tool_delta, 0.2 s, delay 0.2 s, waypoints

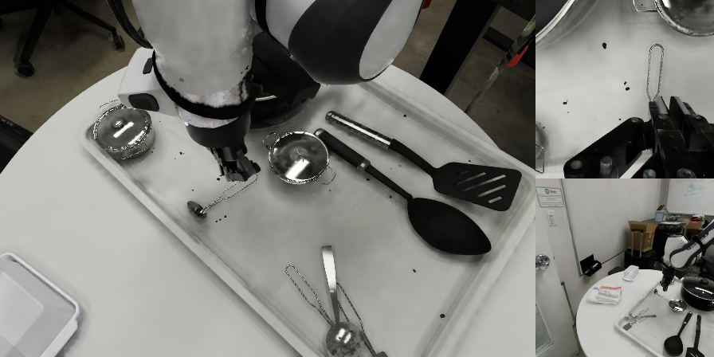R -60 457 247, 0 100 0, 62 0 -79, 11. Camera 536, -1 89 46, 100 1 0

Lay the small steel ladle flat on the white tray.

R500500500500500502501
